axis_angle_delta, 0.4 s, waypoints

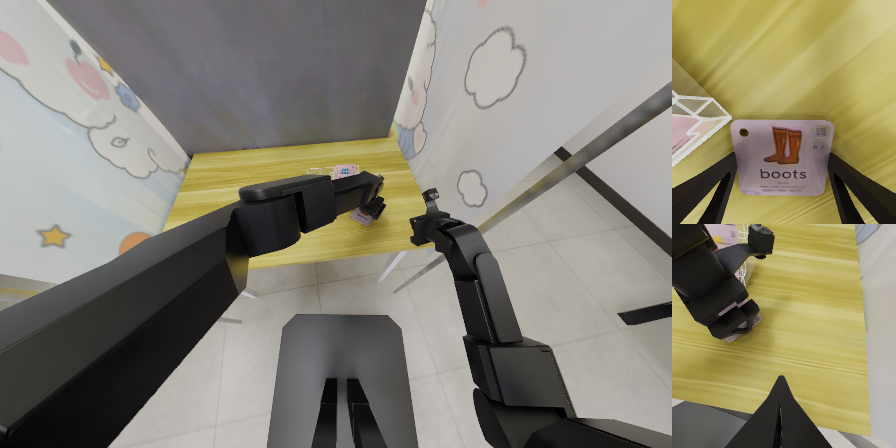R 510 -200 111, 69 21 -69, 30 -95 1, 0. L 606 -75 13, 7 -5 -100, -54 -84 0, 78. Base. Camera 217 23 596, 50 1 -86, 1 -100 -1

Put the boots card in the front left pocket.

right position: 0.0 0.0 0.0
left position: -0.2 0.2 0.8; rotation: 0.03 -0.62 0.79 1.7; gripper: 7.5
base: 0.0 0.0 0.0
